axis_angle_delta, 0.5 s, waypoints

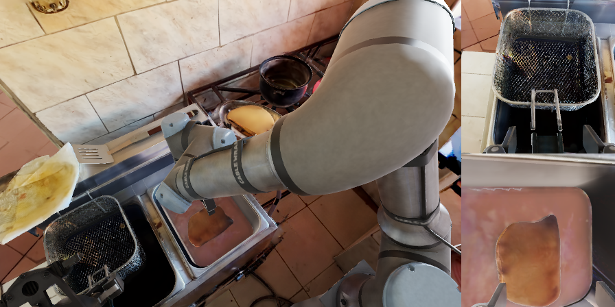R 464 -115 805, -38 1 -93, -93 4 38, 87. L 349 197 1003, 48 3 -88, 7 -100 0, 69. Camera 156 1 1562, 47 -32 -82, -56 -83 0

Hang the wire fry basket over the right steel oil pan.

right position: 1.2 1.1 -8.0; rotation: -0.01 0.92 0.39 3.3; gripper: 8.7
left position: 0.0 0.0 0.0; gripper: 6.9
